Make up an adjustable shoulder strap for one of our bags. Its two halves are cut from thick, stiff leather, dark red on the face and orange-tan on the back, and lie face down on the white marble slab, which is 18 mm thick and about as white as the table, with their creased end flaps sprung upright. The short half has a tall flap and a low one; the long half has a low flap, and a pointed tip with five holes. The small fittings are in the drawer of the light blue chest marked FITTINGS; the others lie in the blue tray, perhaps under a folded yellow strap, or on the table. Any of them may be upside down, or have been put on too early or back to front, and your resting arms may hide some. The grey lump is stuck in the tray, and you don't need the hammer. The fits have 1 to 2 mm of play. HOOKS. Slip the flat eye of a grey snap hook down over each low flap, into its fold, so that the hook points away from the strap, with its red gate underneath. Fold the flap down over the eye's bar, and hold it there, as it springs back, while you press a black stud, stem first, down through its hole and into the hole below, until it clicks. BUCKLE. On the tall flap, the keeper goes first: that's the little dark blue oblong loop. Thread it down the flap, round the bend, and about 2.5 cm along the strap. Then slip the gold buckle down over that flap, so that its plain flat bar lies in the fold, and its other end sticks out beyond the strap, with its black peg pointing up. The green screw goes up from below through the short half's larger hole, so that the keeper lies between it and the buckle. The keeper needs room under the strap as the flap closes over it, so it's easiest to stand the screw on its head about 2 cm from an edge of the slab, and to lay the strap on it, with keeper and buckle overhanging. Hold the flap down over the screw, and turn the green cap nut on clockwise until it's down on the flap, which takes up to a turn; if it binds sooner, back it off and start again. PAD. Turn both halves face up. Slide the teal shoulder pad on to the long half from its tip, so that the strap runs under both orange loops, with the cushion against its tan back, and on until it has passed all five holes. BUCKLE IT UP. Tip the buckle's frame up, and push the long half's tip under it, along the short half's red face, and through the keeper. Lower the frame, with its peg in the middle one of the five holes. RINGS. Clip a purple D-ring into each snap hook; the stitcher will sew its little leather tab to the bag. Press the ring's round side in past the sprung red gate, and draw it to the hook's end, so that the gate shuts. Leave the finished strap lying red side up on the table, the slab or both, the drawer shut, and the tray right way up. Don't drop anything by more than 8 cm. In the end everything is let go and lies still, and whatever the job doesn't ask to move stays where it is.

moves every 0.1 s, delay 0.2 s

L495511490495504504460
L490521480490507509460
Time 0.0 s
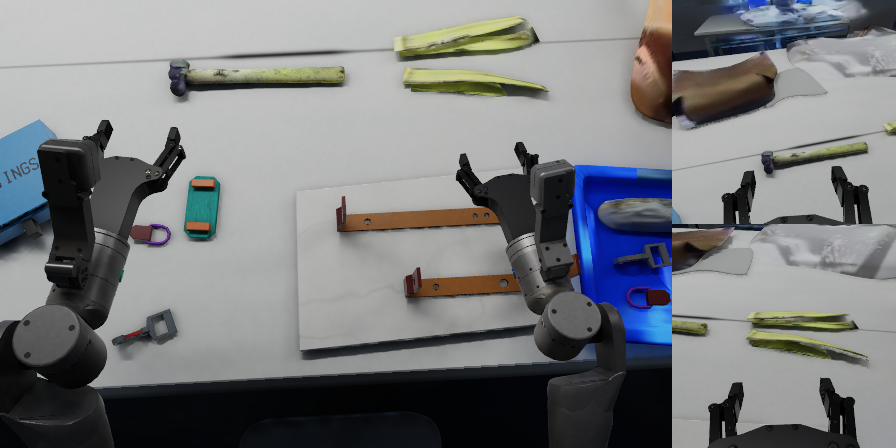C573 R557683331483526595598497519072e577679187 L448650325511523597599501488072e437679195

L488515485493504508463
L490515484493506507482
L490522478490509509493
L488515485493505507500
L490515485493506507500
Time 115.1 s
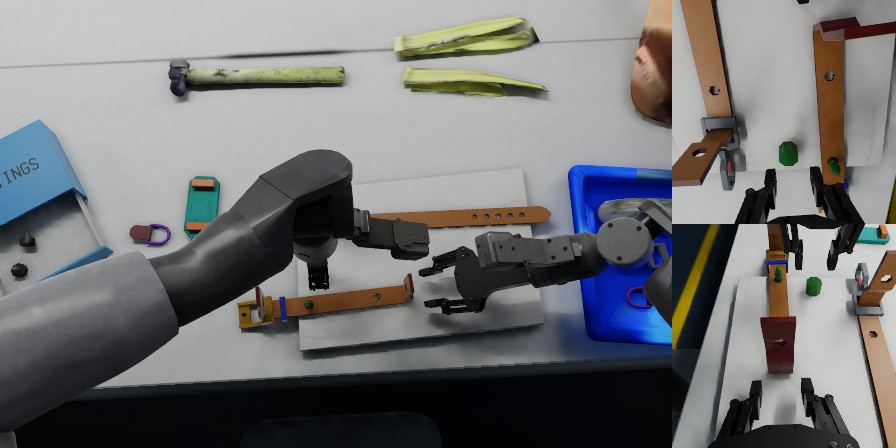C573 R534702284415552491489500599037e617628227 L499698293501600501504501400033e440601249

L496499504
L496499504
L496499503
L496499502
L498499502
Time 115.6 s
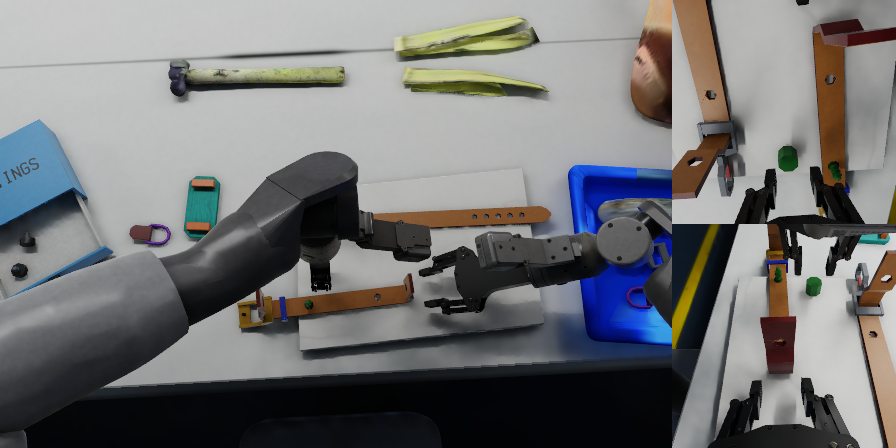C573 R534702284415552491489500599037e617628227 L499699293500600500503500400033e442601249

hold
hold
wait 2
L500507500
L499513501
L499515500
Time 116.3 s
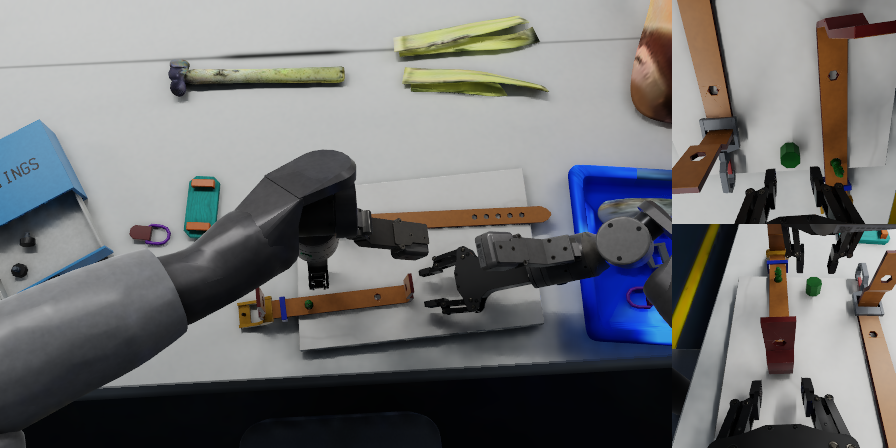C573 R534702284415552491489500599037e617628227 L499699293500600501504501400033e442601249

L499513500
L500508499
L500507499
L500507500
L500509499
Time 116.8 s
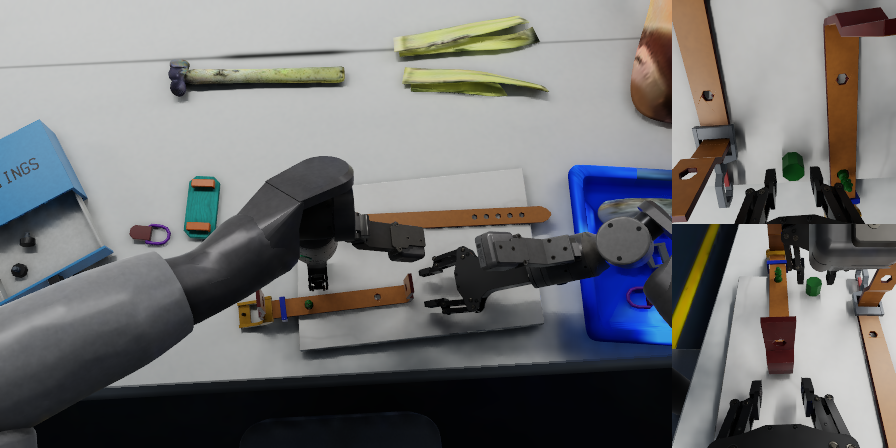C573 R534702284415552491489500599037e617628227 L498704294500600501504501400033e442604250

L499509499
L500508499
L500505500500501501476
L500503500500501501476
L500501499500500500484
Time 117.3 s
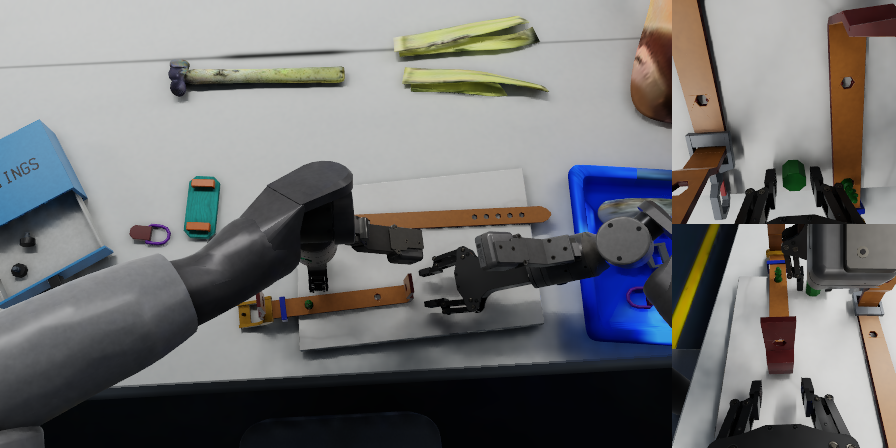C573 R534702284415552491489500599037e617628227 L498707294500600501503501400029e443606250

L500501499500500500490
L500501499499500500489
L500501498499500500489
hold
hold
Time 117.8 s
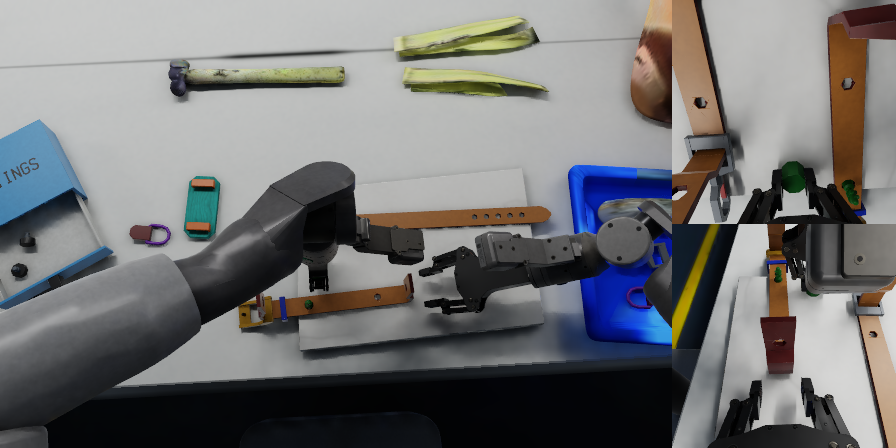C573 R534702284415552491489500599037e617628227 L498707294499600500503500400020e443605250

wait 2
L499486500
L499472500
L499456502
L498450500
L495445499
L492442498
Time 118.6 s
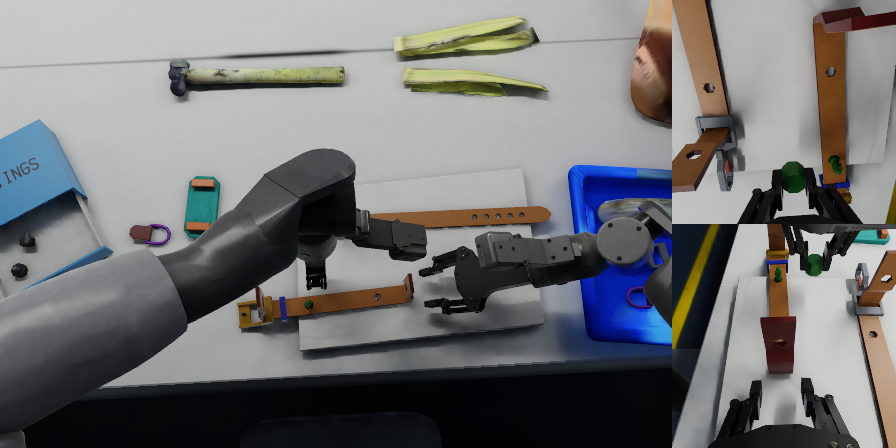C573 R534702284415552491489500599037e617628227 L498696292499600499503499400020e441598249

L488441497502499500490
L486442495502498500490
L478462490501497500490
L472480486
L469491483500497500490e473481481
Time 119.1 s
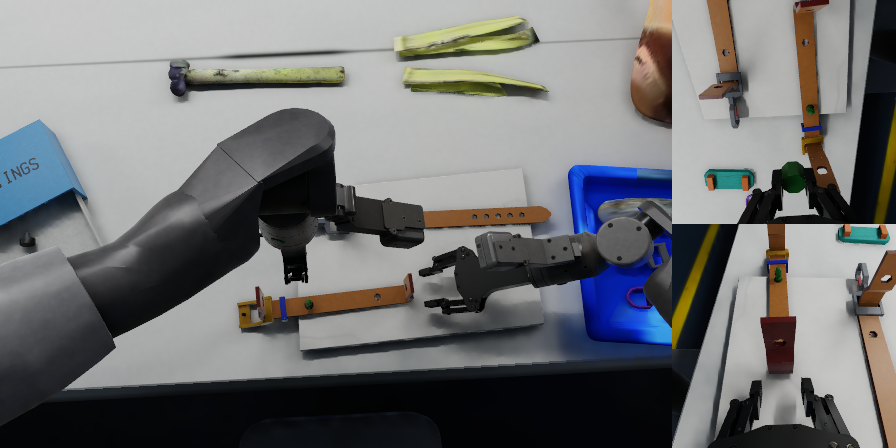C573 R534702284415552491489500599037e617628227 L492670289499600500505500400020e434582242

L471501484e476486483
L470510487501498501490
L473515485500498500490
L485509491
L492512494
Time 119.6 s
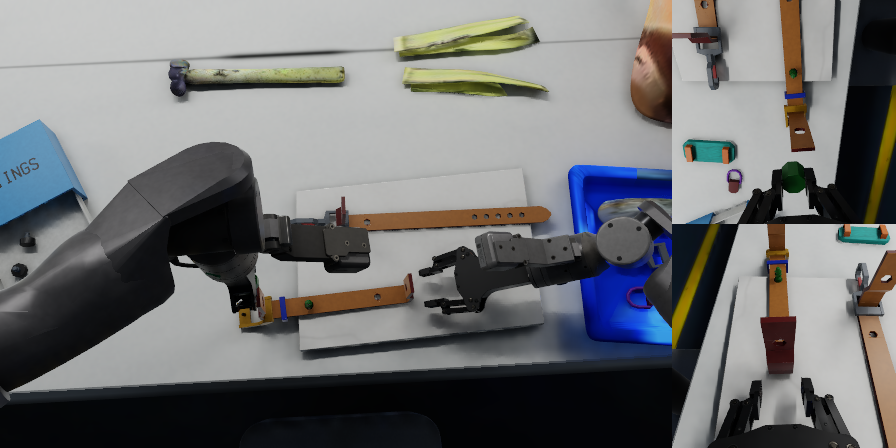C573 R534702284415552491489500599037e617628227 L478670281499600501509501400021e422577235

L495515497e500499500
L495516496500499500490e501498500
L495511499
L496509498
L497508498
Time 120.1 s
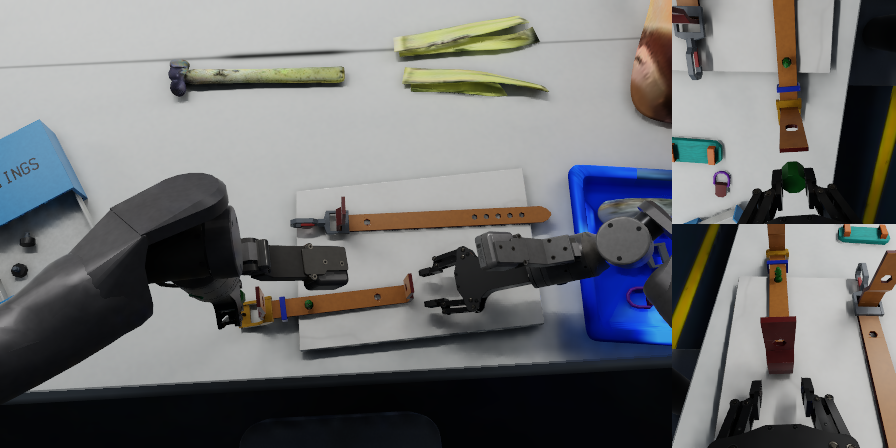C573 R534702284415552491489500599037e617628227 L473678279499600501510501401021e418578234

L498507498
L498507499
L498507499e502498500
L498507499e503497500
L498503500
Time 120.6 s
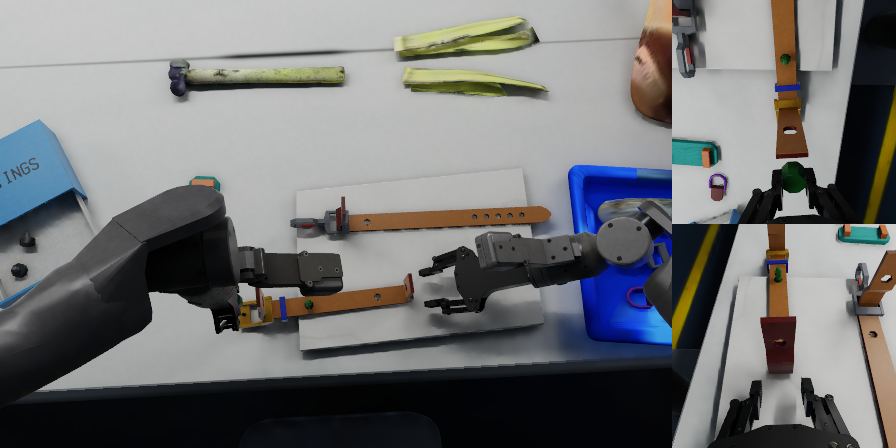C573 R534702284415552491489500599037e617628227 L472681278499600501511501401021e417580234

hold
hold
L500498501
L500498501
hold
hold
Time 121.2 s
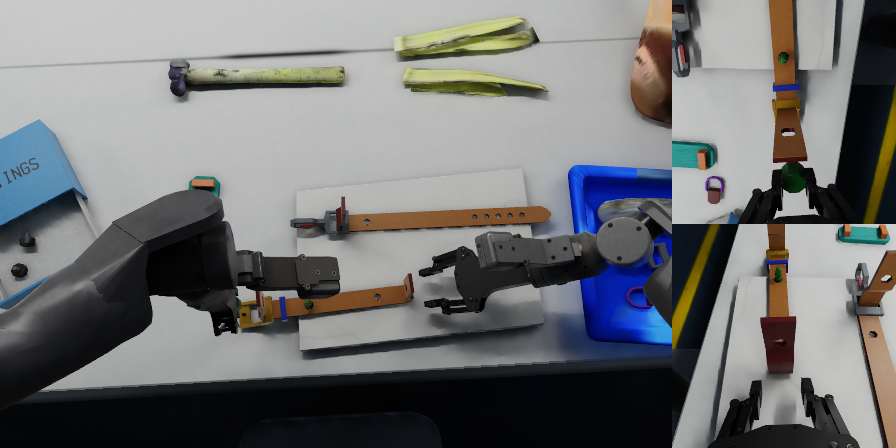C573 R534702284415552491489500599037e617628227 L472683277499600501511501401021e418579234

hold
R495502500
R490505499
R488507498
R488507497
R488507497
R488507497
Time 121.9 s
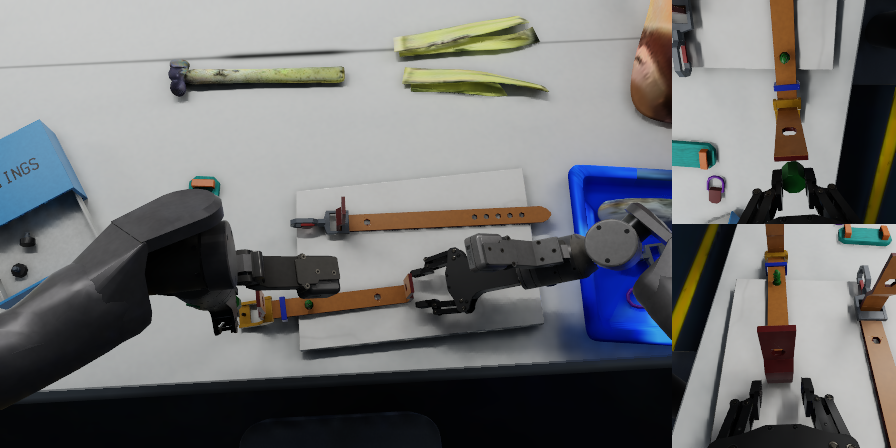C573 R531704284415552491489499599037e616629228 L472683278499600501511501401021e418579234

R493505498499499500477
R498502498499499500477
R500500500500500500485
R500500500500500500490
R500500500500500500490
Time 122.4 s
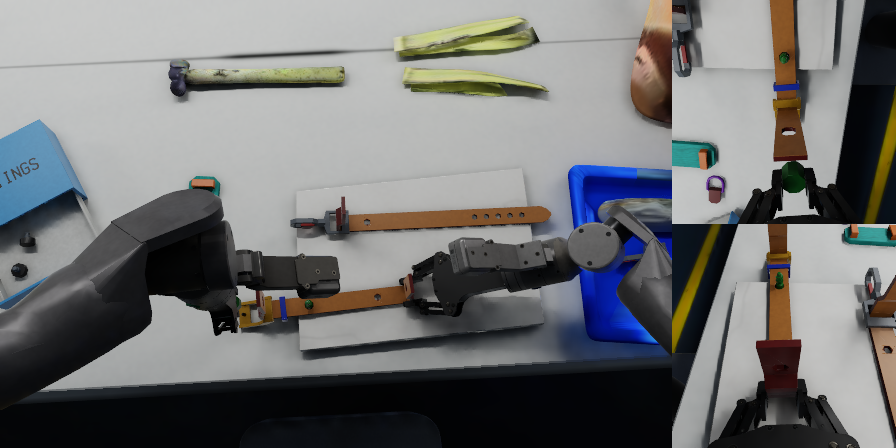C573 R527706283415552490488500599026e614631229 L472683278499600501511501401021e418579234

R500500500500500500490
L508500501
L516499502
L520500504
L519502504
L519504503
L519505503e520498507
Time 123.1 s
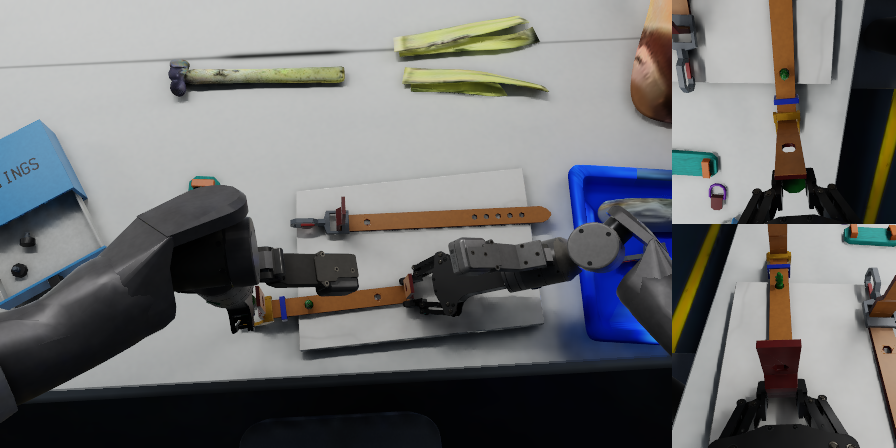C573 R527706283415552490488500599026e614631229 L477682278499600501510501401021e422580237

L519507502e521498507
L516507504
L516509504
L516511502
L515513502
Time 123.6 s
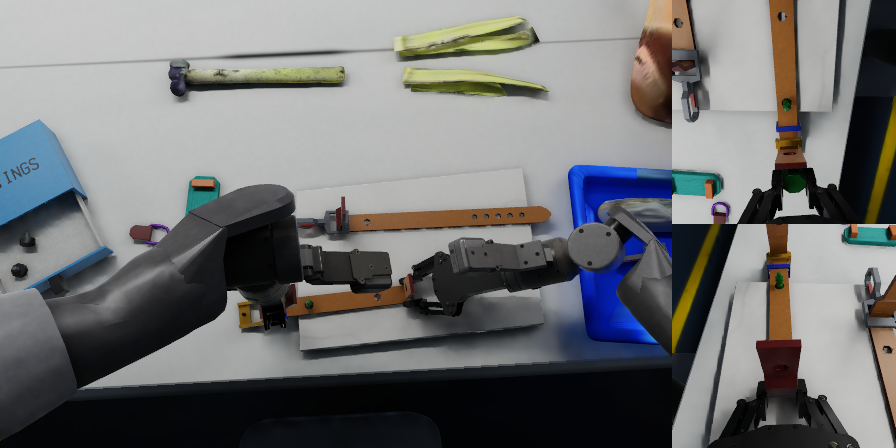C573 R527706283415552490488500599026e614631229 L486685279499600501510501401021e430580241

L514515501e518504506
L512516501e517503505
L507514502
L504511502
L503509501500492500490
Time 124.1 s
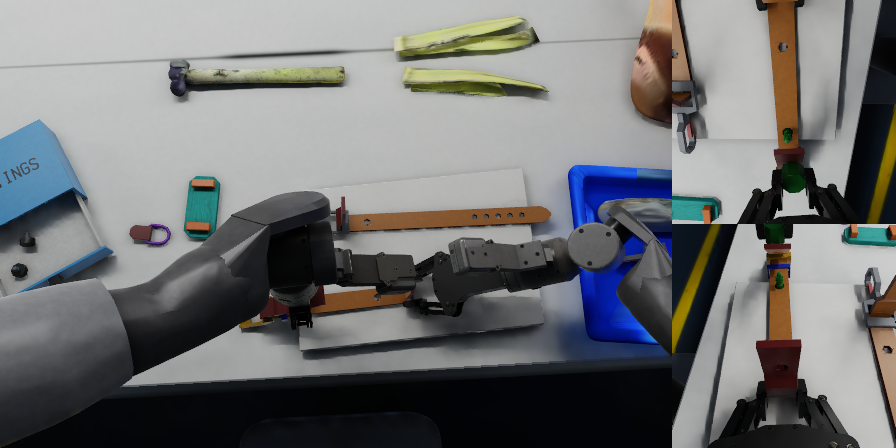C573 R527706283415552490488500599026e614631229 L493692280499600501510501401021e437584244

L503508501500485500490
L502507501500483499490
L502507501500482499490e503504502
L502506501499482500490e509498501
L499505505501483502490
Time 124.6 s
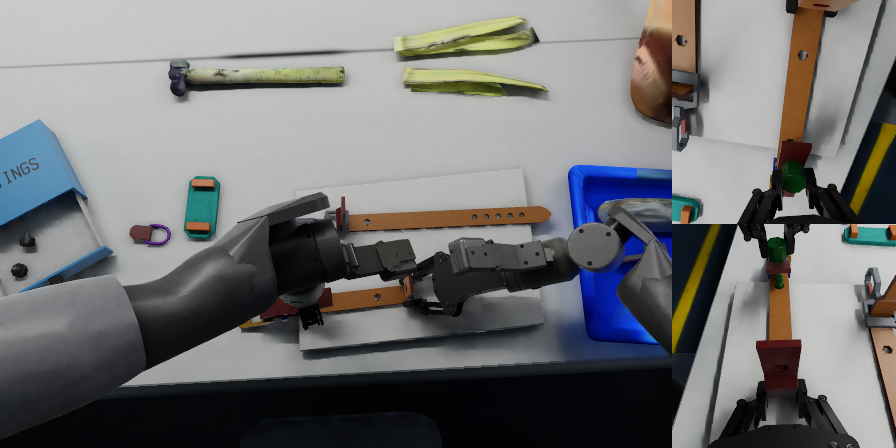C573 R527706283415552490488500599026e614631229 L495696280500600500531500405021e437590246

R500500500500500500514 L499505504501482501490
R500500500500500500506 L500506501500482500490e509495500
L500504502501490500490e508494499
L497500505502498502490
L499500502
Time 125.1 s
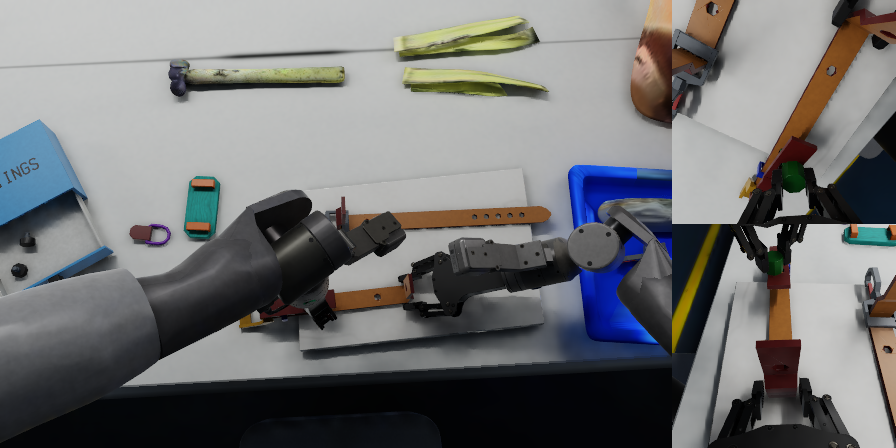C573 R527706283415552490488500599033e614631229 L496698280500600499559499419021e440589246

hold
L499500502
hold
hold
hold
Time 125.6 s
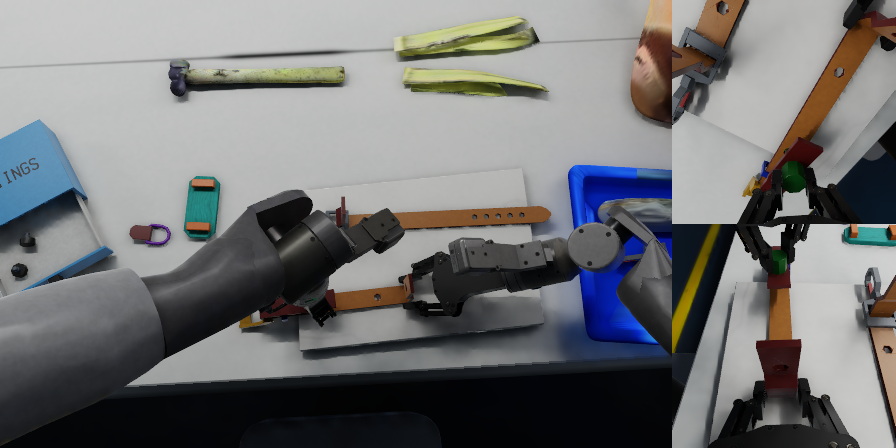C573 R527706283415552490488500599031e614631229 L495698281499600500559501420021e441588246

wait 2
L500502500
L500504500500501500490
L500505500
L501505499
L501504499
L501504499
L501503499
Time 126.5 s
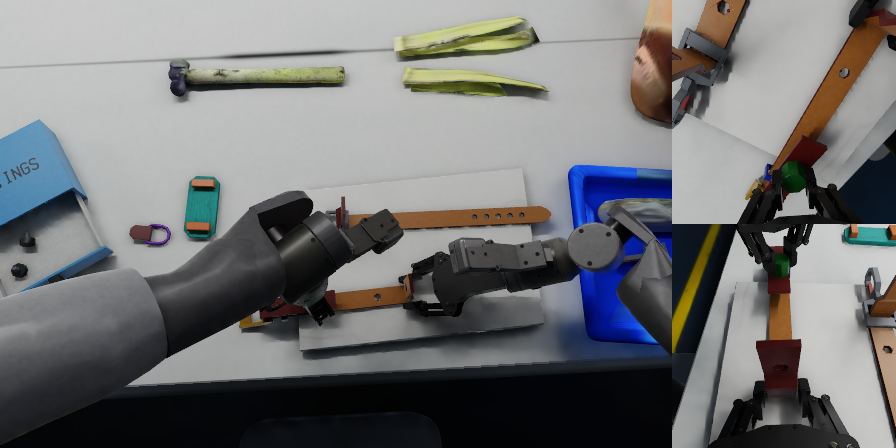C573 R527706283415552490488500599031e614631229 L495700281498600500559501419021e441589247

L501502499
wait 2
L500501500
L500502500
L500503499
L500503499
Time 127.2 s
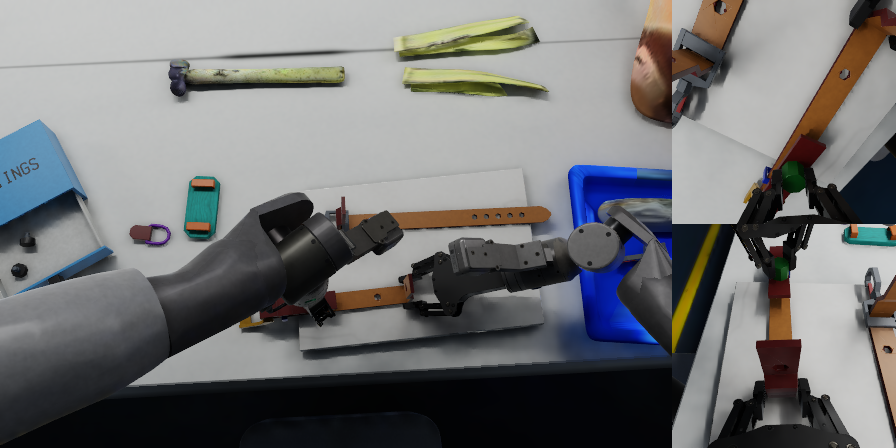C573 R527706283415552490488500599031e614631229 L495701281499600500559501419021e441590247

L500502500
hold
hold
hold
L500501500
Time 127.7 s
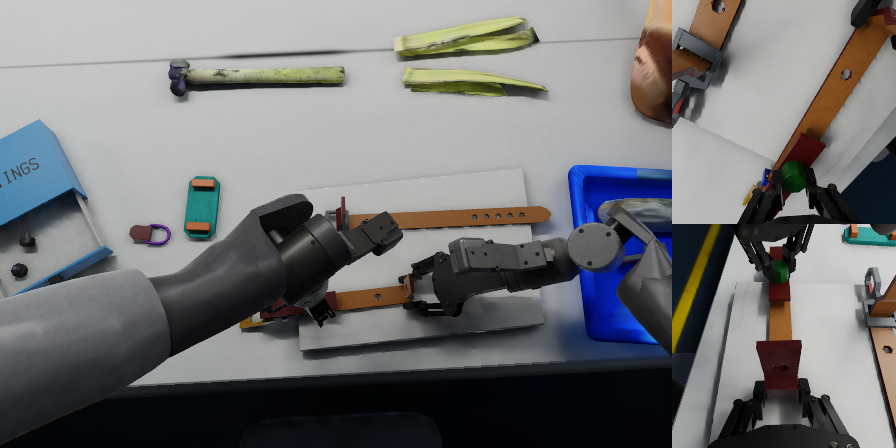C573 R527706283415552490488500599031e614631229 L495702281499600500559501419021e441591247

L500502500
L500503500
L500502500
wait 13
L500502500500509500490
L500501500500517500490
L500501497499519499490
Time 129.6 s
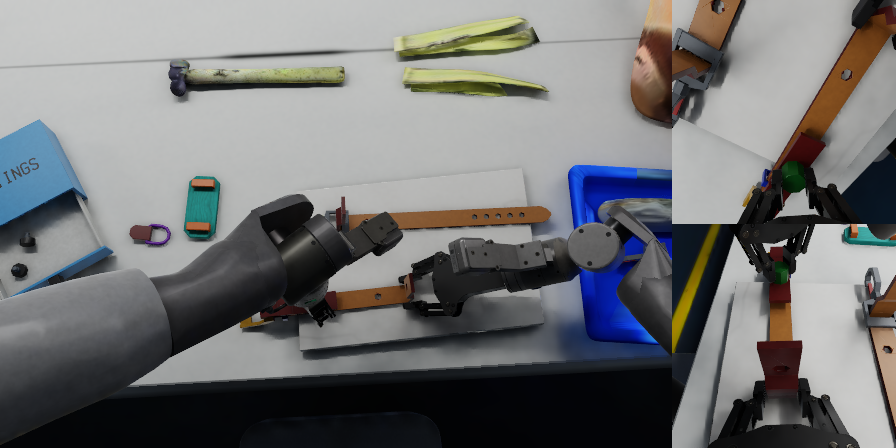C573 R527706283415552490488500599031e614631229 L495702281499600501556501417021e441591247

L500501496499519500490
L500501496499519500490e505492498
L500501496499520500490
L499501496499520500490
L499501496499520501490
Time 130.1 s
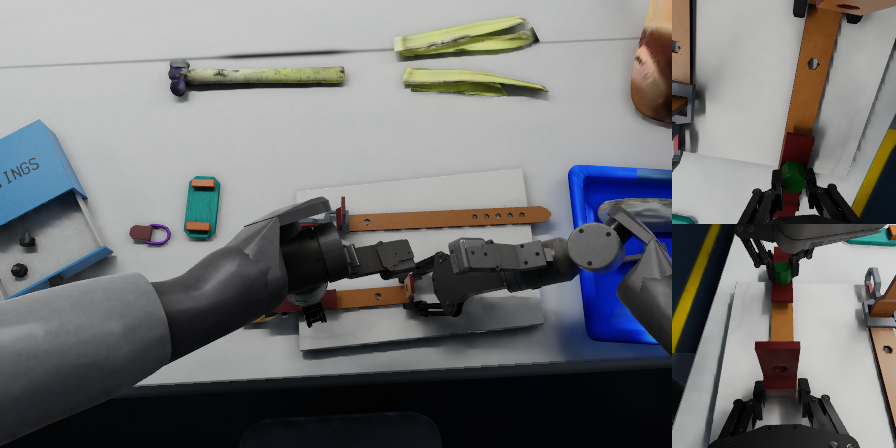C573 R527706283415552490488500599031e614631229 L495702282499600501525501403021e441590247

L499501496499520501490e496502500
L499501496499520500490e491506501
L501502496499519499490
L501502495499519500490
L500502495499520500490e495503500
